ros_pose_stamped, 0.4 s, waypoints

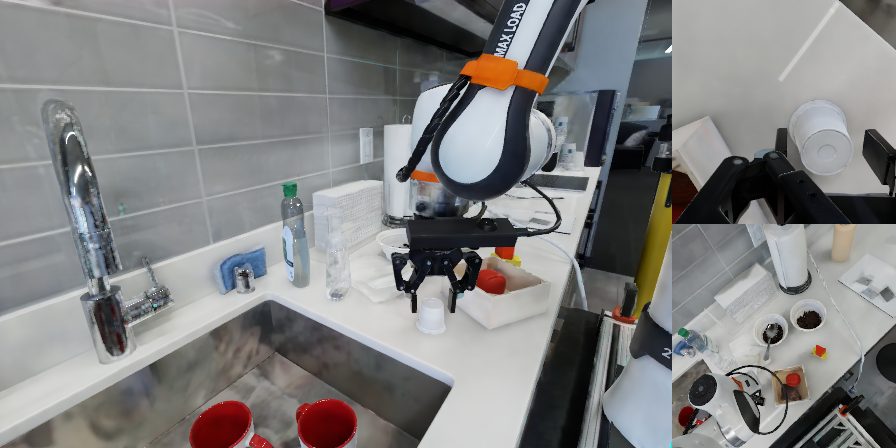R 304 2 42, -1 1 -100, 78 62 0, 55. Camera 97 456 353, 65 -70 -31, -74 -67 -4
pose: {position: {x: 0.3045, y: 0.0016, z: 0.0419}, orientation: {x: -0.434, y: -0.901, z: -0.001, w: 0.007}}
gripper: {position: 0.0554}

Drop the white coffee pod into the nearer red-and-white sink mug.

pose: {position: {x: 0.3060, y: -0.0018, z: 0.0375}, orientation: {x: -0.434, y: -0.901, z: 0.000, w: 0.002}}
gripper: {position: 0.0557}
